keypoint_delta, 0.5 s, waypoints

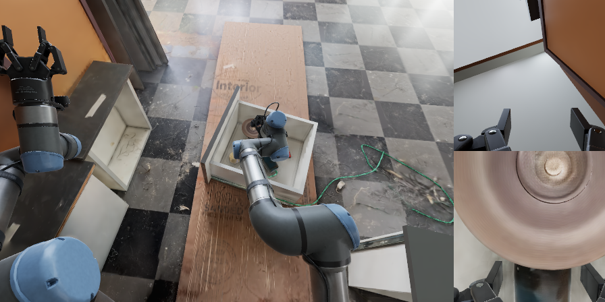R 171 1019 613, -9 98 19, 89 0 46, 78. L -459 311 492, -9 -55 83, -96 -16 -21, 61. Camera 1091, 0 87 50, 100 0 0

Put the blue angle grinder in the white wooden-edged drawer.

R500440490496500498504500502 L500500501504500500496499498
